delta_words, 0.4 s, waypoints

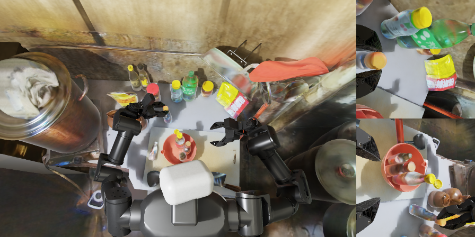R 160 1117 301, -69 73 3, 5 0 100, 70. L -89 1165 479, 68 65 33, 44 -2 -90, 33. Camera 1380, -1 94 34, 100 1 0

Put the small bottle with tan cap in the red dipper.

R right 0 open 1 L up 108 near 131 tipaway 1 cw 28 close 33
